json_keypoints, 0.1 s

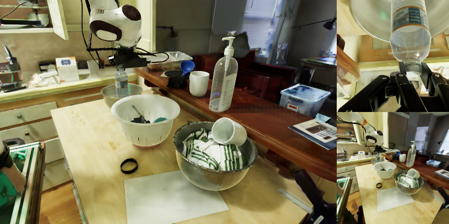R 483 360 233, 0 68 -74, -100 1 1, 28. Camera 278 -590 494, 40 79 -47, 90 -43 4
{"arm": {"points": [483.1, 278.7, 321.3, 506.9, 359.7, 232.7, 459.2, 360.0, 233.0]}}

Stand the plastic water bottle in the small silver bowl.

{"arm": {"points": [476.8, 278.2, 324.4, 488.7, 359.6, 236.5, 468.4, 360.0, 236.5]}}
